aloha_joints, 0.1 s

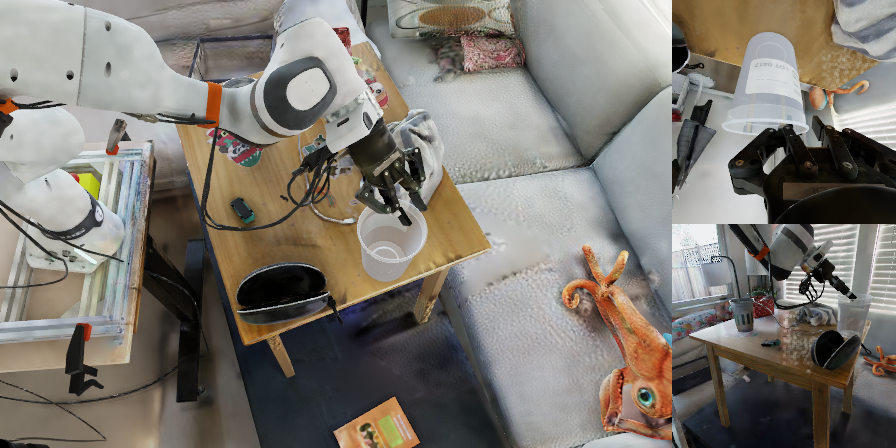R joints -61 18 60 -112 -80 132 98, 697 -161 129, 49 -59 -64, 77 64 0, 36. Camera 539 -530 838, 3 45 -89, 100 -8 0
[-1.060, 0.315, 1.051, -1.955, -1.396, 2.305, 1.704, 0.40]

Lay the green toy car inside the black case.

[-1.074, 0.295, 1.064, -1.948, -1.363, 2.306, 1.675, 0.40]
